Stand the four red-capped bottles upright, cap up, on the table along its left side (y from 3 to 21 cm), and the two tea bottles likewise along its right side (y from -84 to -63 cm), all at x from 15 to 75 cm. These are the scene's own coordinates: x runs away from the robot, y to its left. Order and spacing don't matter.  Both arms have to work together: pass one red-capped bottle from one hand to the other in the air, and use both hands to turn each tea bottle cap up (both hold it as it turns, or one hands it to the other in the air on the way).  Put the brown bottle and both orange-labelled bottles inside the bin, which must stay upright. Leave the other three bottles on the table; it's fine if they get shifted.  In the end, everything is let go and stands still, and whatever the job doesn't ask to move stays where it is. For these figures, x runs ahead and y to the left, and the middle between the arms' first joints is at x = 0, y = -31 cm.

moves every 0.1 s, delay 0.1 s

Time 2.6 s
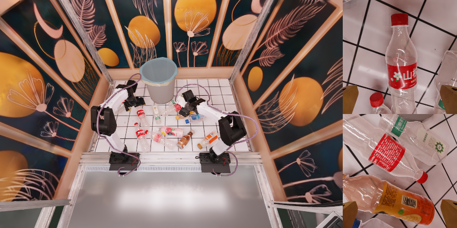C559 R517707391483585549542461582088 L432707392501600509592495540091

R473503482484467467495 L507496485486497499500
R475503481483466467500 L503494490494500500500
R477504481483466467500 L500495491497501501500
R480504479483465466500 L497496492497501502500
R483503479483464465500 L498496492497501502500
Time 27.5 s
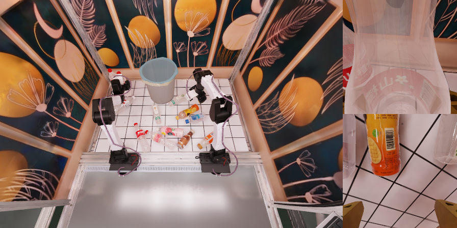C559 R543701405497599511447489584076 L398695449488528595599500513059

R503517484489499496500 L498493503505501500500
R503517484489499496500 L499494503505501500500
R503516485489499496500 L499495503504501500500
R502511487492499497500 L500497503503501500500
R501505491495499498500 L500501502
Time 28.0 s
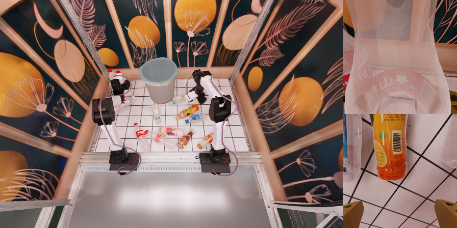C559 R544705403499600504447496585076 L398692449488524596599500513059

R501500495 L499504501
R501499497 L499506500
L499507500
L500508500
L500508500
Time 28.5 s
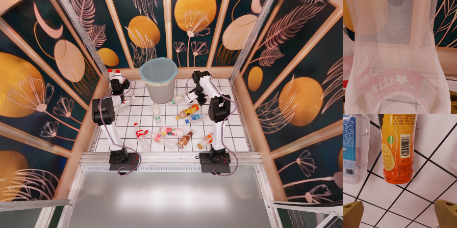C559 R544706401500600500446500584076 L398691450487522597599500513059

L501506500
L501503500
hold
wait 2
R498502504503501501500 L501505500
R497505506506502502500 L502508500500501500500
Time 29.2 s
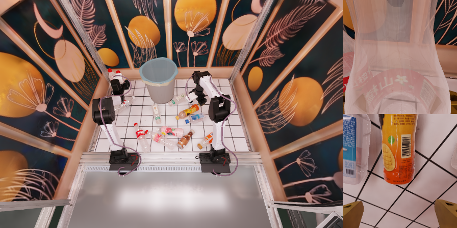C559 R544706401500600500446500584076 L398693450488523597599499512059

R494528512507502502500 L501512500502501500500
R490546520510503503500 L501514500503501500500
R490548522511503503500 L500513500503501500500
R491546522510502503500 L500508500503500500500
R493537520509502503500 L499505500502500500500
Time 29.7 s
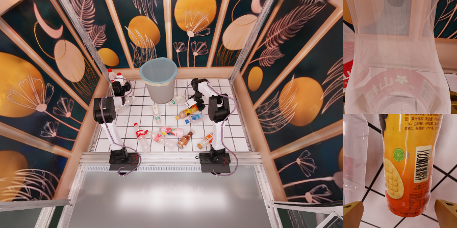C559 R544722398501600497446503584076 L398698450489524597599499511059

R495535516506502502500 L499506499
R496527510503502501500 L500500499
R497520507501502501500 L500493498
R498510508502502501495 L499497499
R499503509502501501495 L499503499499499501500
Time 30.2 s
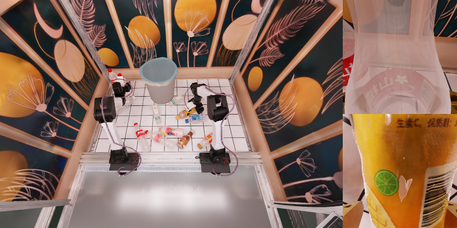C559 R544731398501600498446502584075 L398700450489523597599499511059

R499502509502501501490 L499503499
R498502509502501501490 L499503499
R498502509502501501490 L499503499
R498502509502501501490 L499503499
R499502509502501501490 L499503499
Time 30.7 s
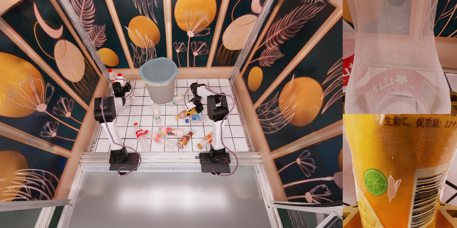C559 R544731398501600498446502584060 L398700450489523597599499511059

R499502509502501501490 L499503499
R498502509502501501490 L499503499
R498502507502501501495 L499503499
R499502505502501501495 L499503499
R500502504502501501495 L499503499
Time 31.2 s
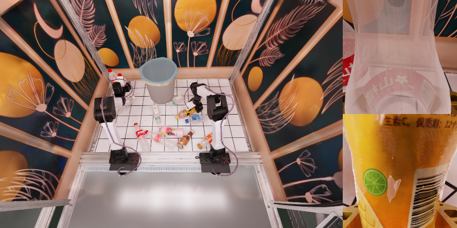C559 R544731400501600499446501584059 L398700450489523597599499511059

R499502504501501500505 L499502499
R499502503 L499502499
R499502503
R500502502
R500502502
R500502501
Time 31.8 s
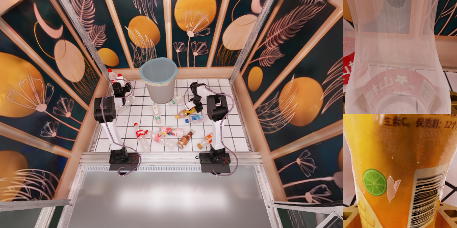C559 R544731400501600500447501585059 L398700450489523597599499511059

hold
hold
hold
R499478500503500501500 L500500500500500500535
R499455500506500502500 L500500500500500500535
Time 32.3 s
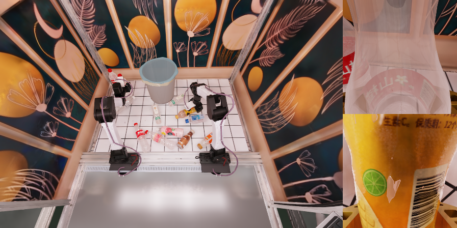C559 R544731400501600500447501585059 L398700450489523597599500512066

R497437495504501503500 L500500500500500500521
R497421488501502503500
R480413485504510510500 L502478493502500500500
R464416481507518517500 L503456485505500500500
R446433474507526526500 L506462467500501499500
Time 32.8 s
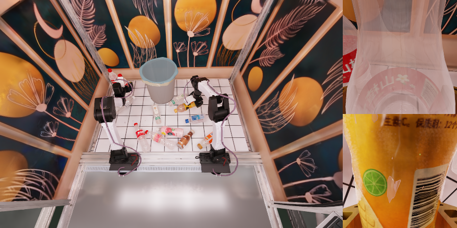C559 R541715405497600509453491588059 L398701449489525596599500512093

R434446473506531532500 L509464452496501498500
R429450474505531537500 L517461444497505494500
R428447479504529541500 L524461443497509491500
R426443483502526543500 L542456445500520482495
R426439482500524544500 L559450446503530473495
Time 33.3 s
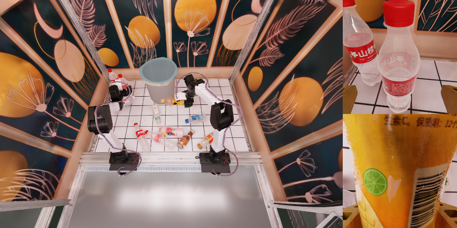C559 R516700397468592522495475597059 L403690429494529596600496507092

R426437480496521545500 L567450444502534469490
R427435477493518546500 L569453440500536469490
R427436478489513546500 L567454437497536470490
R428438478486509545500 L564453435495536471493
R443452482488505535500 L565443435495539474490
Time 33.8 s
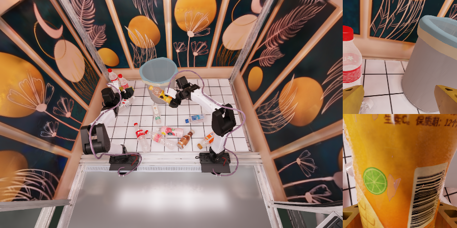C559 R492690392440575526526487596059 L421672411533520592591469474077

R459467484491501524500 L568434434497541476492
R482470487498498514500 L568433435493542476490
R497470488504497507500 L567430435490542476493
R500485494504497502500 L549449457494530484493
R500498498502497500500 L531471480498518492500
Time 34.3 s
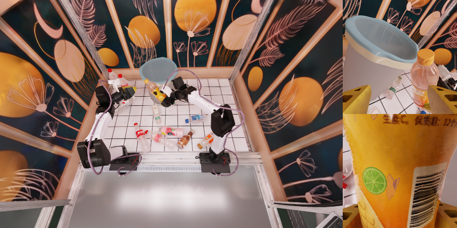C559 R481684390427565524532501595059 L442650391574507567559445441060

R500497498502497500500 L515486491499509497500
R500496497502497500500 L509487494500506498500
R500492496503497501500 L509483492502505498500
R500488496504497501500 L509481490503505498500
R501487496504497501500 L509481490503505498500
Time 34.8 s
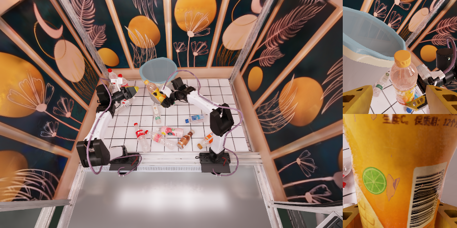C559 R481687390428566522532502595059 L444651392576508564556442441058

R501487496504497501500 L509481490503505499500
R501487496503498501500 L507481491503504499500
R501487496503499502500 L505484492503503499500
R500487497502499502500 L503492494
R500487497502499502500 L502496495
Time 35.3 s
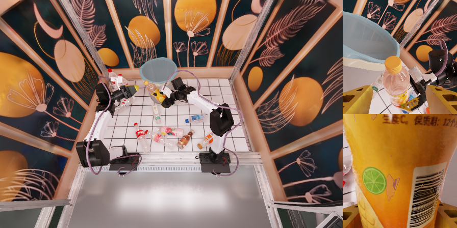C559 R481687390428566522530501595059 L445647390579506561553442438058

R500488497 L501498498
R500490498
R499493499
R499497499
hold
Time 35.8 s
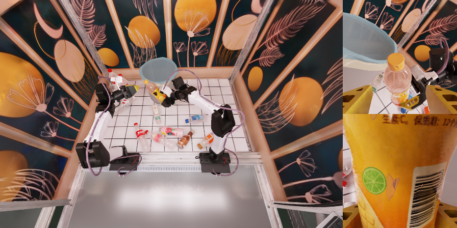C559 R481684389428565523530499595059 L446646389579505561552442437058

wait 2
L500506509499497502500
L500511518498495503500
L512514528496497505500
L521519537493499506500
L528516542494499505500
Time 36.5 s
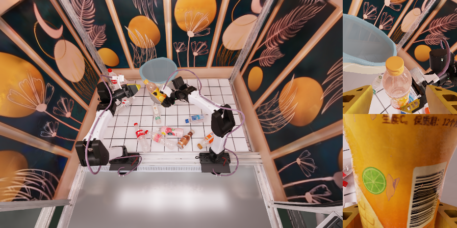C559 R481684389427565523530500596059 L451646393581507559552443436058

L528511542497498503500
L523507535499496501500
L519504531501495499500
L511506523501496499500
L506507518501497500500
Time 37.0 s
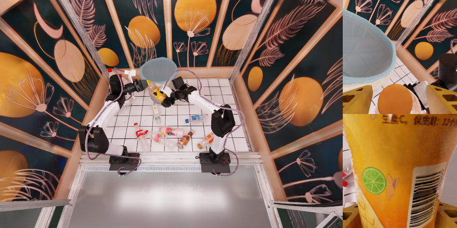C559 R481684389427565523530500596059 L463648402582510556551442436058

L502508508498499500495
L502507499496502500495
L502507499496502500490
L501507500496501500490
L501507501496501500490
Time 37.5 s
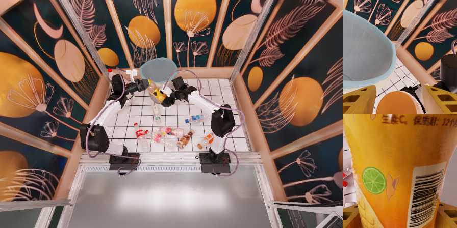C559 R481684389427565523530500596059 L464649403582510556550442436046

L501507501496501501490
L501507501497501501490
L500506501497501501490
L500506501497501500490
L501506501497501500490
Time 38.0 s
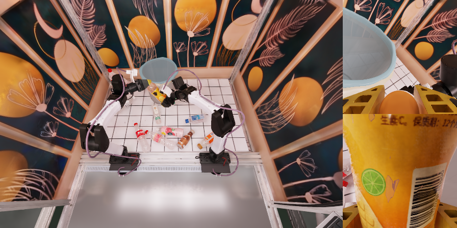C559 R481684389427565523529500596059 L464649402582510556550441437030

L501507501498501500490
L500507501498501500490
L500506501498501500495
L500506501498501500495
L500506501498500500495
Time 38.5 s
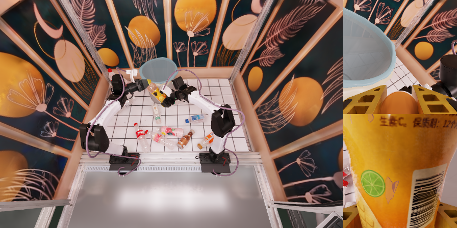C559 R481684389427565522529500596059 L464649402582511556550441437027

R499499502 L500505501498500500505
R498499502 L500504500
R498499502 L500504500
R498498502 L500504500
R498498502 L500504500
R498498502 L500504500
R498498502 L500504500
R499498502 L500504500
R499498502 L500504500
R499498502 L500504500
R499498502 L500504500
R499498502 L500504500
R499498502501500501526 L500504500
R499498502501500501526 L500504500
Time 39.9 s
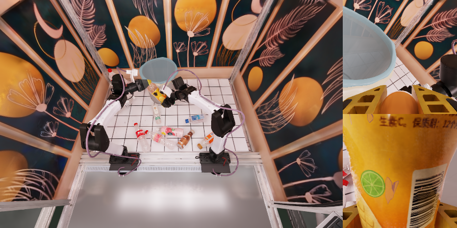C559 R481683389427565523530500595067 L464650402583511555550440437027

R499501500500500500516
R503510496497500498500 L499493500503500500500
R504513494496500497500 L499488500505500500500
R504513494496500497500 L499488500505500500500
R504513494496500497500 L499488500505500500500
R504513494496500497500 L500488500505500500500
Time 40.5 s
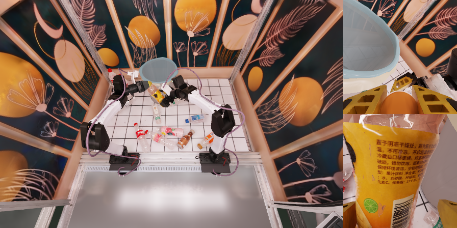C559 R480680391425562525530497595083 L464653402583515554550437440027

R512493486497498499500 L499488500505499500500
R520472479499497502500 L499489500505499500500
R540466471499496498500 L493477500507496502500
R557464466499495493500 L487466499509493504500
R561499448501486478500 L483452501509490507500
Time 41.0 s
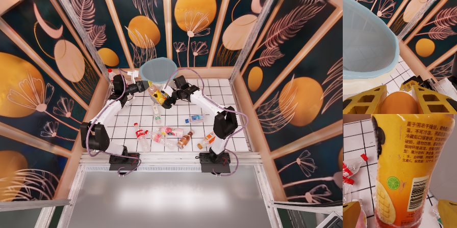C559 R485677385426564521527499596083 L464652403583514554550438439027

R555536430501476465500 L481445501507489509500
R543546427505471461500 L483449510503487512500
R540544432508470461500 L486461518499486513500
R540533442511471465500 L490462530501483515500
R540528447512471467500 L493466543503481516500
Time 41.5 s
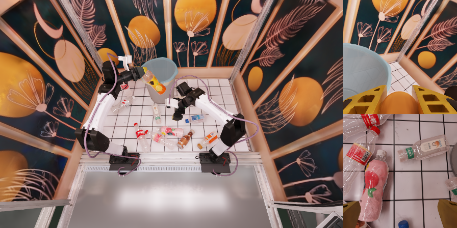C559 R500687361450587505492489599083 L460619405575509566562456435027

R539527448512471468500 L502479559503479517500
R538528450512471468500 L508489567504478518500
R538527453512471469500 L511490579513474518500
R537524455512471470500 L510487586522470518500
R536524458513470470500 L506501584526465519500
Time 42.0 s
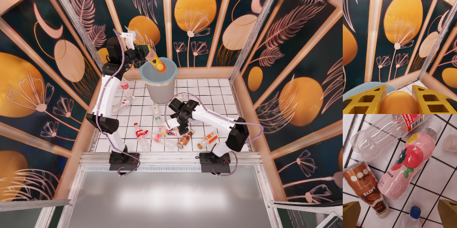C559 R505697341477597502452487587083 L467603426561504579578477442027

R536524460514470469500 L502512578529462519500
R527519468508478476500 L503522550517474514500
R518512476503486483500 L506522527506488507500
R514506490501495489500 L502515512500494503500
R515505497501498490500 L499509508500496501500
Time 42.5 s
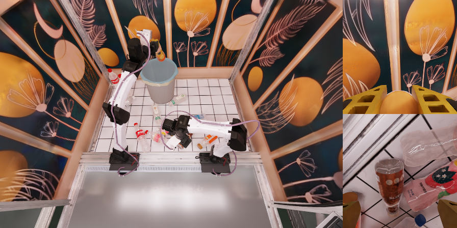C559 R508705324497600506424494565083 L474608445540495591591502460027

R516503500501500491500 L499509508500496501500
R516502501502500492500 L500509507500497501500
R516502501502500491500 L500509507500497501500
R516502501502500491500 L500510508500497501500
R515502501501500492500 L500510507499497501500
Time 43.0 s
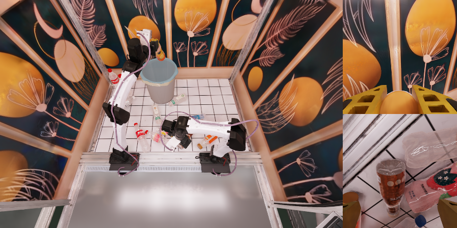C559 R509705324499600506423495564083 L474608446539494592592503461027

R512501501501500494500 L501508505
R507500501500500497500 L501507504
R504500501 L501506504
L501507504
L501505503
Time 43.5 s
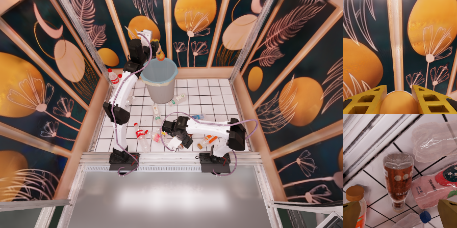C559 R512706324505600507423500564083 L474609447537494593593503463027

L500503502
hold
hold
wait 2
R495506503500501503500 L497497490497501501500
R490513506500501505500 L495496480494502502500
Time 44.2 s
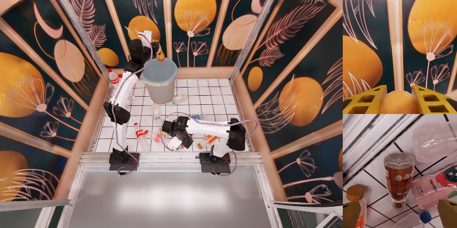C559 R513706323506600506422500563083 L474611447537495593593503463027

R487530512501501508500 L496520485487502506500
R482544518503501511500 L497540490482502508500
R482550517503501510500 L499564498477502510500
R479547515503500510500 L501580504474502511500
R479538512503500510500 L501574502476502510500
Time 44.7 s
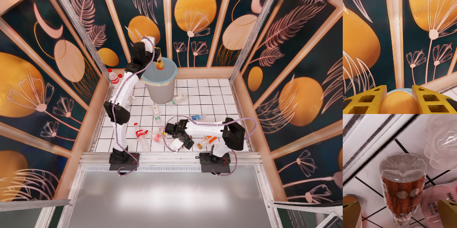C559 R516721326507600506424502565083 L474626448537514592593504462027

R483532510502500508500 L501571501477502509500
R489522507501501506500 L500562500479502508500
R493514504501501503500 L499549498482502507500
R488503504500501505495 L499547497482502506500
R483496504500501507495 L500545496483502506500
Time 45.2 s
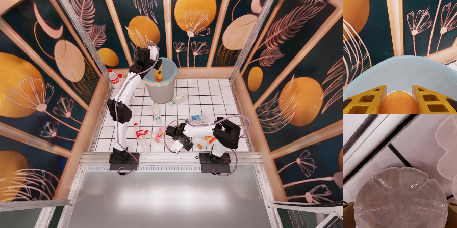C559 R516732327507600506424501565083 L475648450534538586592505461027

R489498502501500504490 L500544495483502506500
R495501500501500502490 L499546494483502506500
R495501500501500502490 L498544494483502505500
R495501501501500502490 L498542494484502505500
R495501501501500502490 L499540494484502505500
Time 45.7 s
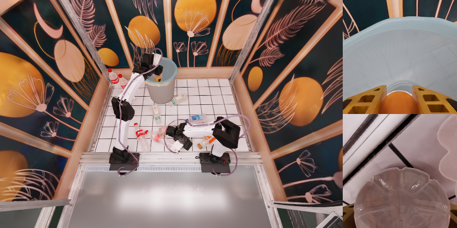C559 R516732327507600506424502565066 L475666450530556577592505460027

R494500501501500502490 L499540493484502505500
R494500501501500502490 L498539492484502504500
R494500501501500502490 L497540490484501504500
R495500501501500502490 L498529491487501503500
R495500501501500502490 L499518493491501501500
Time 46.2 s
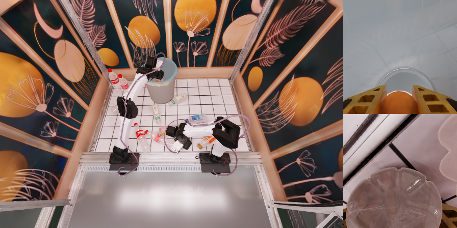C559 R516732327507600506424502565055 L475682451527569567591504459027

R495500501501500502495 L500496494497501498500
R495500501501500502495 L500480493501501496500
R496500501500501502495 L501490495500501498526
R497500501500501501505 L502503498499500500526
R498500500 L501503498499500500516
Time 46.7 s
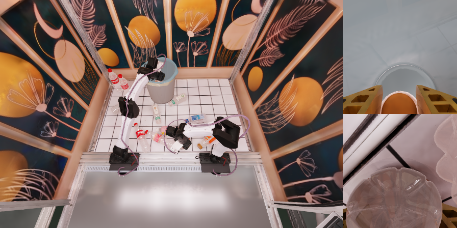C559 R516732327506600507423501564055 L475685451526571565591504459044

R498500500 L500502498
L500502497
L500501497
L500501497
L500501497
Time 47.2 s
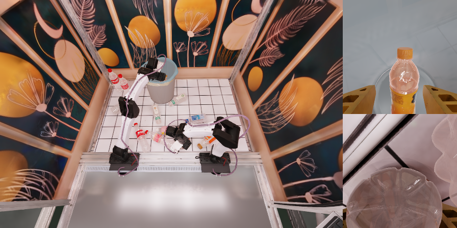C559 R515732327506600507424500565055 L475686451526571565591504459052

L500499497
L500497497
L500497497
L500497497
L500496498
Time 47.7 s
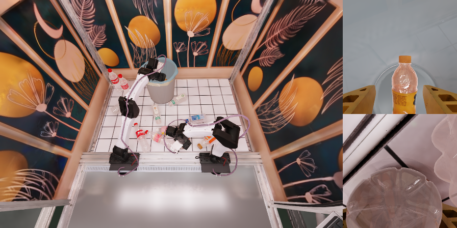C559 R515732327506600507424500565055 L475686451526572565591504459052

L500496498
L500496498
L500496498
L500496498
L500496498
L500496498
L499496498
L499496498
L500496498
L500496499
L500496499
L500496499
L500495500
L500495501
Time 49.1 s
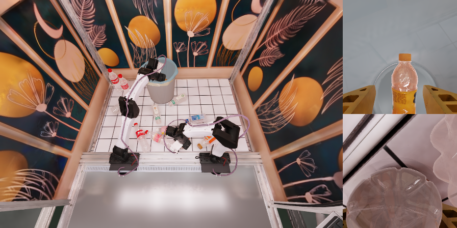C559 R515732327506600507424500565055 L475687451525573564591504459052

L501496501
L501498501
L500498501
L500498501
R500487499500501501500 L498464494506500497500
R500473497 L495429487512500494500
R506452495500501499500 L494420482513500494500
